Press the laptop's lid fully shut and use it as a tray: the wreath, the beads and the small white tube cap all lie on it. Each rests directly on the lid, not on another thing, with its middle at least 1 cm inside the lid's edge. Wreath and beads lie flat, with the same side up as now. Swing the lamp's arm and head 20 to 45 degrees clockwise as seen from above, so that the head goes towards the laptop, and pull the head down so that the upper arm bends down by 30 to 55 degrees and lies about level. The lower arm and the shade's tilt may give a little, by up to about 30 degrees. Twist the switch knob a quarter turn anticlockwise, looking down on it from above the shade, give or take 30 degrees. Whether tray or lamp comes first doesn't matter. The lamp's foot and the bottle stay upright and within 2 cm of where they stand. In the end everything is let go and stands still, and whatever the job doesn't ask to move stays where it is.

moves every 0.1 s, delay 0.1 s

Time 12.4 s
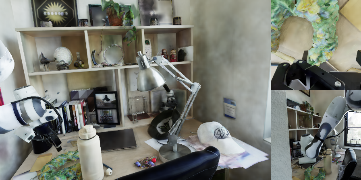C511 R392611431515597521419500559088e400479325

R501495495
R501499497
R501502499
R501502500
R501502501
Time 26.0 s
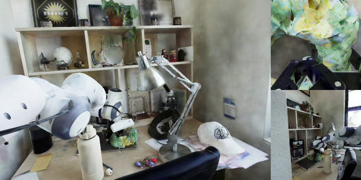C511 R458629474485597521420500440065e443532349

R500499498
R500498498
R500498498
R500498499
R500498499
R500498499
hold
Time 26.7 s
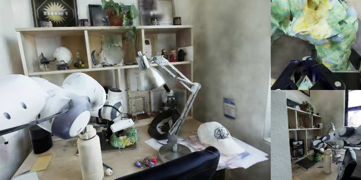C511 R458629474485597521420500440064e443531349

R500483499
R500467500
R498460496496506499500
R496460490491513499500
R492466484486520499500
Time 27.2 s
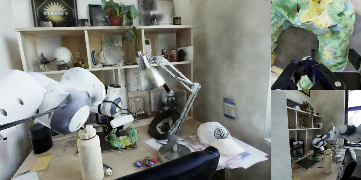C511 R458620475486597521418501443064e443526348

R491471482484523498500
R490477480483524497500
R489480479484525497500
R489484477484525497500
R489487475485526497500
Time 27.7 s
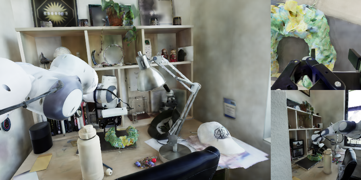C511 R455611467492600506406495468064e438519348

R488491473485526497500
R486494472485526498500
R485497470484526498500
R484499469484526498500
R486501469484526498500
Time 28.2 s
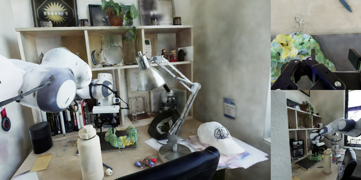C511 R453610457496599490400496498064e435516348

R486501470485525498500
R489502470485525498500
R491502471485525498500
R494504467485525500500
R496507466485524503500
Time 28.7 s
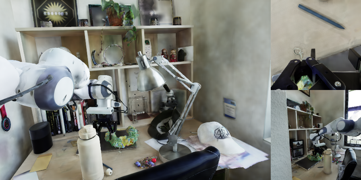C511 R452612446494597476403501525064e434516348

R500510463485523506500
R504513461486522509500
R503512470489517509500
R505514471489517510500
R505515471489517510500
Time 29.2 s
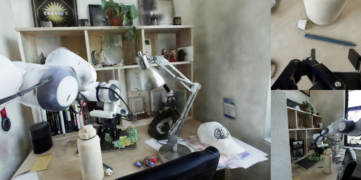C511 R457616432482591463412501547064e438517347

R501513479490515509500
R503514479490515509500
R503512480490514509500
R503511483491514509500
R500507492494511507500
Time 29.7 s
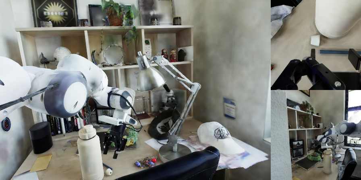C511 R462622419465583456422500563064e445520345

R499506496495510506500
R498504498495509506500
R497504498495508506500
R497504499495507505500
R497504500496507505500
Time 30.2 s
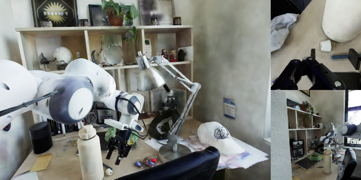C511 R465624414458579456427500569064e449523344

R496503502496506504500
R496502502496506504500
R496502502496506504500
R496502503497506504500
R495501506498505504500
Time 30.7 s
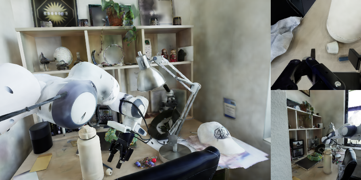C511 R467626410453576455431501573064e451525343

R494500508498503503500
R493499509498503503500
R492498510499502502500
R491499510499502502500
R491499510499502502500
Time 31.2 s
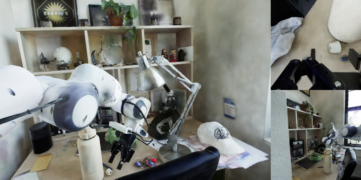C511 R467626410452575455432501574064e452527343

R494499510
R498498511
R503496510
R505493508
R506494504
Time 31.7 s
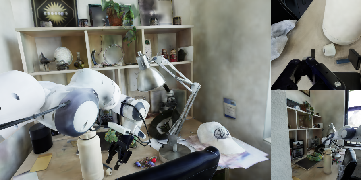C511 R464627412450573455433500575064e451530344

R504496501
R502499499
hold
R499500498
R499500498
R499500498
R499500498
R499500498
R499500498
hold
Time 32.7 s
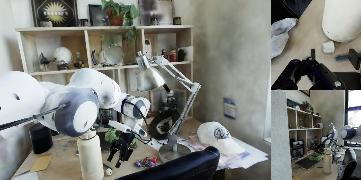C511 R465626412450574455434500575064e451531344

hold
hold
hold
hold
R497504498501499500472
R495509496501498500472
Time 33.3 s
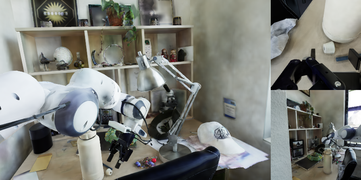C511 R465626412450574455434501575063e451530344

R495510497501498500475
R495511497501498500485
R496511498502498499494
R496511498
R496511498
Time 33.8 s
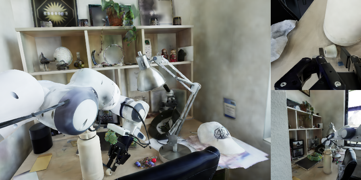C511 R463629410450573454433501574037e451529344

R496508498
R497508499
R497508499
R497508499
R498506500
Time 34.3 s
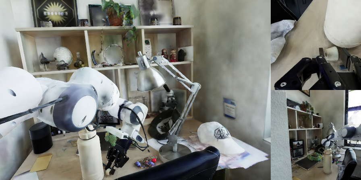C511 R461632408450573454433501574037e450528344

R500504501
R501502502
R502502503
R502502503
R502503504
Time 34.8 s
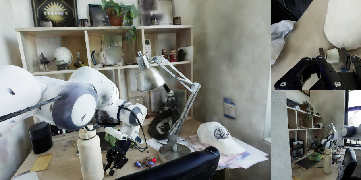C511 R461632408450573454433501574037e450527344

R502502503
R501501502
R501501501
hold
hold
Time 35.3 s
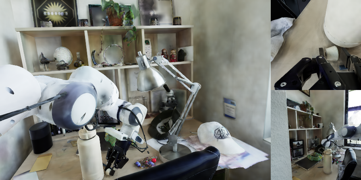C511 R461633409451574455432500574037e450526344

hold
R500500499499500500464
R500500499499500500464
R500500499499500500467
R500500499499500500476
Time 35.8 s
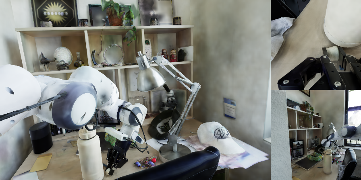C511 R461633409451574455432500574020e450526344

R500500499499500500481
R500500499499500500481
R500500499499500500481
hold
hold
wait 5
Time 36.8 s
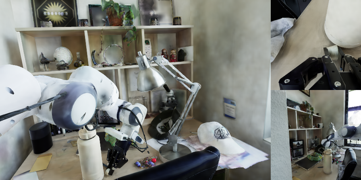C511 R461633408451574454432500573020e450526344

hold
R500501502
R501501502
R501501502
R501501502
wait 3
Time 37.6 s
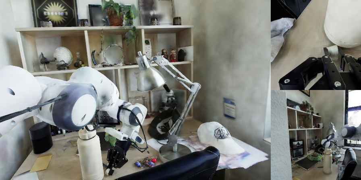C511 R461633409451574454432500574020e450527344

hold
hold
hold
R501490511502501498490
R503479522503503496490
R498477535505505492490
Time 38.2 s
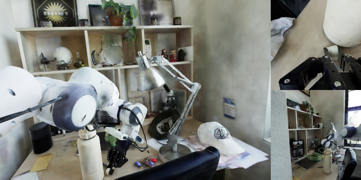C511 R461632410451575455433500574020e450527344

R493479543507507489490
R487483546508508487490
R489489535507507490490
R489490535507507490490
R491491536508508489490
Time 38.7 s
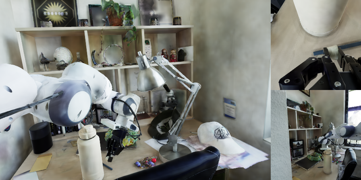C511 R458626426459584464439504579020e445525347

R491490542509509487490
R493491531508507490490
R491489532508508489490
R492488534508510487490
R493489531508510486490
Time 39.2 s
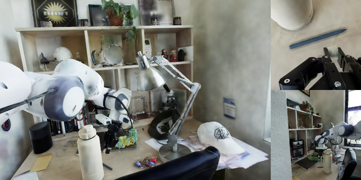C511 R453623440467591476448503585020e439522348

R490487532509512484490
R488486532509514481490
R487484532510516480490
R486483532510517479490
R486491529509516480490
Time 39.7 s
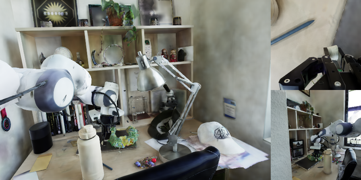C511 R447619457484598491464503593020e431519350

R489500525508513483490
R494505518506510487490
R501513509505507492490
R506517504503504496490
R509520501503502498490
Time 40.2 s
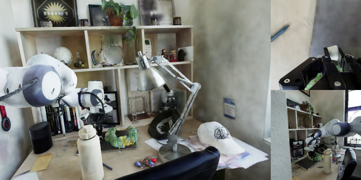C511 R441620464498600498475502597020e423518352

R509519501
R508515502
R506510502
R506508502
R506508502
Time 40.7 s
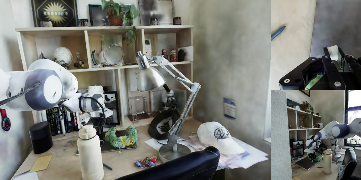C511 R442626464499600498476502597020e423520353

R506509502
R506510502
R506507502
R506505503
R507502503
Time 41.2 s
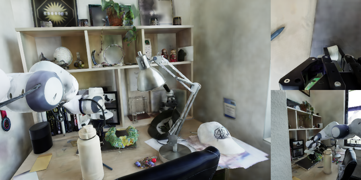C511 R442629464499600498476502597020e423521353

R507501503
R507501503
R506501503
R505501502
R503501500
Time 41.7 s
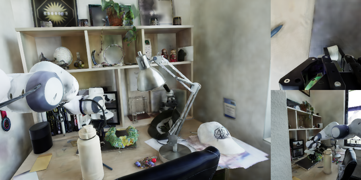C511 R443629465500600500476500597020e423522354

hold
R499501498
R499501497
R499501497
R499501497
R499501497
R499501497
R499501497
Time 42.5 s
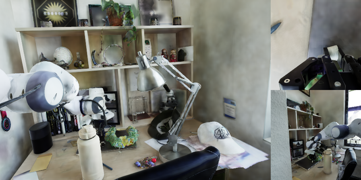C511 R444629465500600501476500597020e423522353

R499501497
R499500497
R499500497
R499501498
R499501498
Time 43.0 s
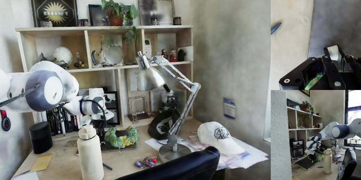C511 R444629465500600501476499597020e423521353

R499501498
hold
R499500499499500500522
R499500499499500500522
R499500499499500500522
R500497502500500500513
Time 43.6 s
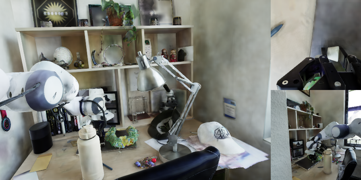C511 R443630463500600499476501597036e423521353

R500494505501500500505
R500494506
R501494506
R501495505
R500497503
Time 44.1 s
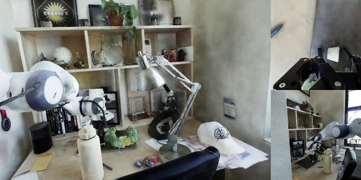C511 R443629465500600500477500597041e423521353

hold
hold
hold
R500485499
R500469500
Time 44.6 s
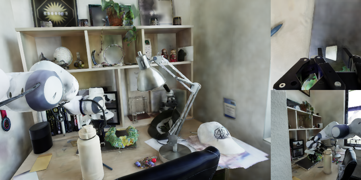C511 R443628465500600500477500597041e423520353

R514454494500502500500
R528444488501504500500
R541442479502505501500
R547444471503506502500
R543457462502505502500
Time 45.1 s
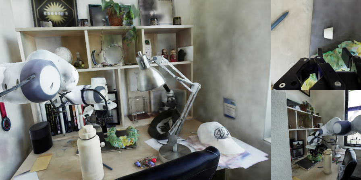C511 R451612465501600502481498598041e424513350

R536467456502504502500
R528476455502503502500
R522484453503503502500
R520489452504503501500
R519493449504503501500
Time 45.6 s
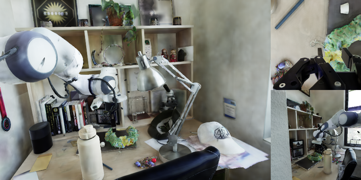C511 R466600452499600503488496599041e429499341

R518495447504503500500
R517495446505503500500
R516495446505503500500
R509495460505501500500
R510496460505501500500
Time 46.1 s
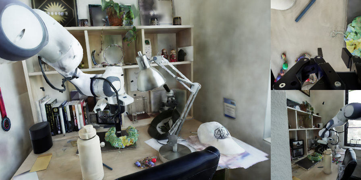C511 R475599435498600506494494600041e430487331

R512498460505502500500
R516499456505502500500
R521505455504503499500
R524509455504503499500
R524513458504503499500
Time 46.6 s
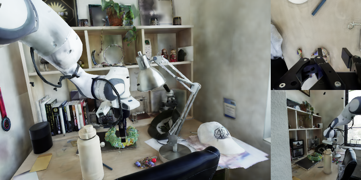C511 R482600422497600507499493600041e431482324

R524520464501502498500
R525526470499502498500
R523527476498502497500
R519523486499501497500
R518524492499500497500
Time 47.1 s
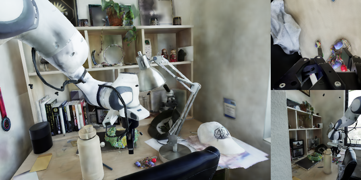C511 R491608408497600504505496600041e434482322

R516523496499500497500
R517522498499499497500
R517520500499499496500
R517517502499499496500
R516514503500499496500
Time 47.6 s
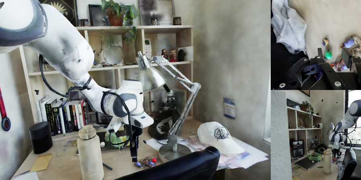C511 R494615405496600501507499600041e436484324

R515512504500499496500
R515511503500499496500
R514511503500499496500
R514512502500499496500
R512509503500499496500
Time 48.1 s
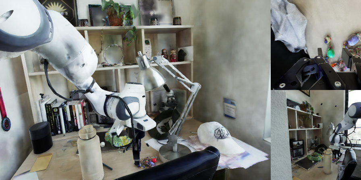C511 R496617405497600500507501600041e437486326

R511507504500499496500
R510505504501499496500
R509504504501499497500
R508503504501499497500
R508503504501499497500
